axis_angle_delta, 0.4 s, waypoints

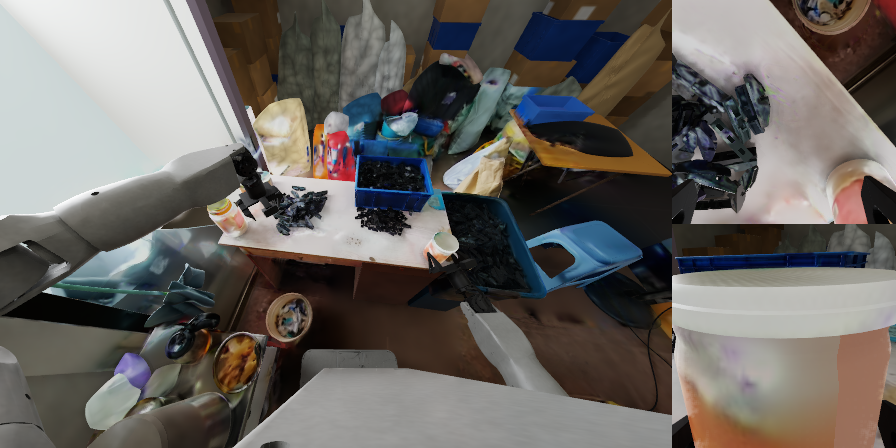R 495 -339 47, 94 32 6, 32 -95 0, 89. L 585 318 189, -1 1 -100, -63 78 2, 90. Camera 158 58 715, 57 1 -82, 0 -100 -1

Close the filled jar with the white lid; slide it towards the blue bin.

right position: -0.6 -0.5 0.6; rotation: 0.29 -0.90 -0.31 1.5; gripper: 9.0
left position: 0.0 0.0 0.0
